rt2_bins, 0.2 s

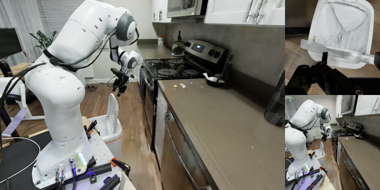R 402 397 -42, -51 11 -85, 7 99 9, 78. Camera -24 -484 458, 54 69 -47, 79 -62 0

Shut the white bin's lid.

0 146 124 118 120 133 112 27
